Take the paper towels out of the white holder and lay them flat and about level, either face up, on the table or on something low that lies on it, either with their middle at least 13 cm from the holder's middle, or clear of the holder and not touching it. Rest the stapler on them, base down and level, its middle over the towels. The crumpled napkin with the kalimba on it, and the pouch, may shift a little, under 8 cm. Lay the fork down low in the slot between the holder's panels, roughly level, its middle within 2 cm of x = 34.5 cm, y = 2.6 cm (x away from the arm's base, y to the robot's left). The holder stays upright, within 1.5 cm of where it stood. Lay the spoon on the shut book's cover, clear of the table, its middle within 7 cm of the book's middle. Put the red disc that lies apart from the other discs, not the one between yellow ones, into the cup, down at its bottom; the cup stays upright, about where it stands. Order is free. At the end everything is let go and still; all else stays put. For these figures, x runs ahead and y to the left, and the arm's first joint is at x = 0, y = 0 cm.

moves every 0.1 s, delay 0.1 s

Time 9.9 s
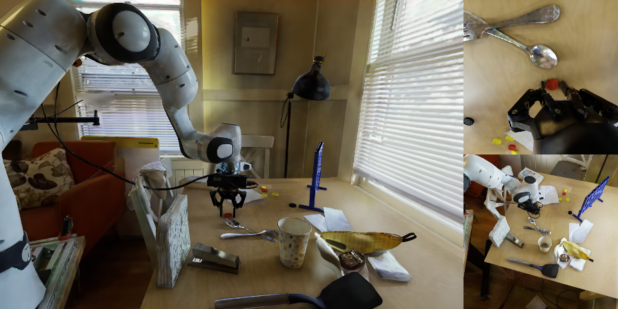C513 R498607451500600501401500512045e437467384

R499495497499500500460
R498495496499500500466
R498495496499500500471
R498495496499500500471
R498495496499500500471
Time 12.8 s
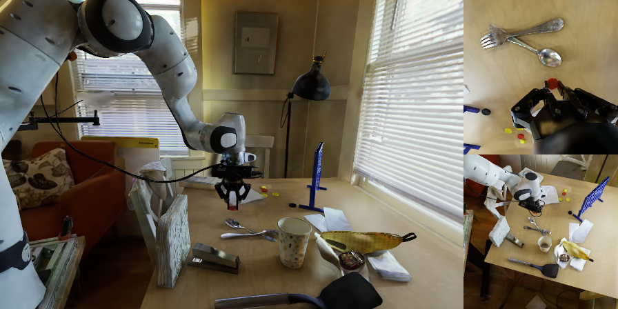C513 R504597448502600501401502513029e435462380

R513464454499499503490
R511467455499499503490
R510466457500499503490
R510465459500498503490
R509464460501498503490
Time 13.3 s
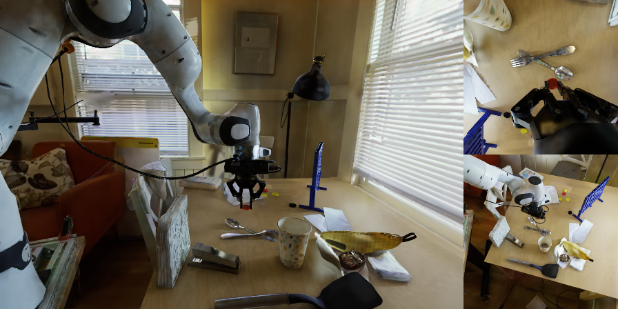C513 R516590433503600499401503514029e436458373

R509464461501498503490
R509464462501499503490
R509465462502499504490
R509465463502499504490
R511465464502498504490
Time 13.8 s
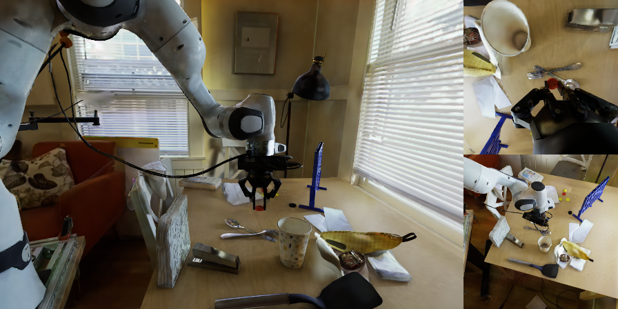C513 R525583418503600498401503514029e436456367

R512464466502498503490
R512465467502498503490
R512465468503499503490
R513465468503499504490
R513466469503499504490
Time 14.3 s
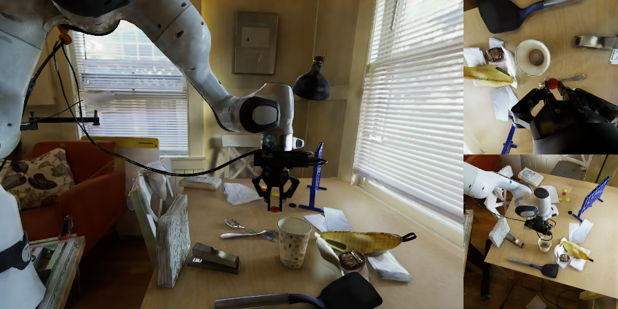C513 R534577404503600498401503514029e437454362

R506471479503498503490
R504474483503498503490
R502477486503498503490
R502478486503498504490
R501479489503499503490
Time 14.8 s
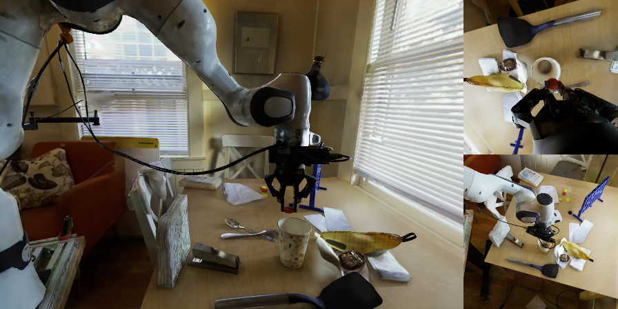C513 R541572394503600497401503513029e438454359

R500484491503499503490
R499489494503499503490
R497492496503498504490
R498493497503498504490
R498493498504498503490
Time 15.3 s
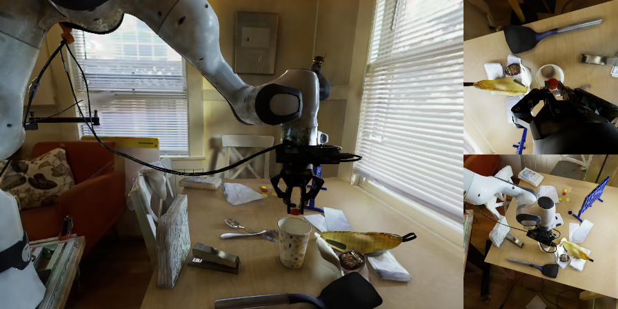C513 R544571389503600497401503514029e439455358

R499493498504499503490
R499493498504499503490
R499491500504499503490
R498490503504499502490
R496489505503499502490
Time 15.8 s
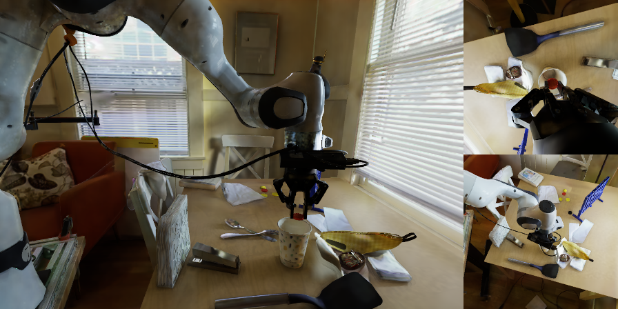C513 R545573386502600497401502514029e440456357

R495488506503498502490
R495488506503498502490
R495488506503498502490
R494489505503499502490
R494490504502499502490
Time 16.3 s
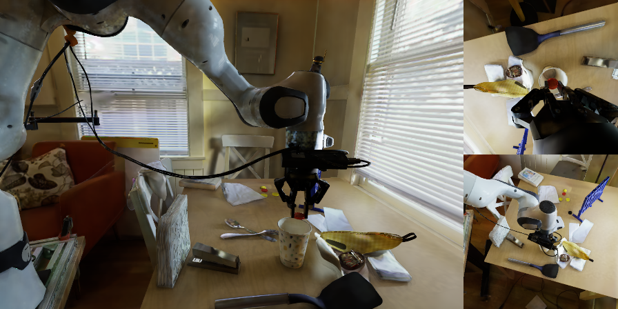C513 R546572387501600499401501513029e440456357

R494492502
R495495501
R496497500
R497500499
R498501498
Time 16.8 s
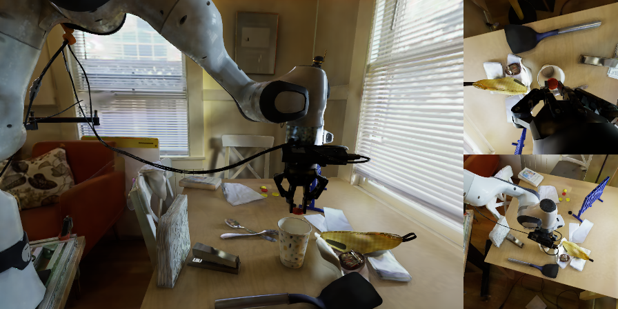C513 R545570388500600500401500512029e440455357

R498502498
R498502498
R498501499
hold
hold
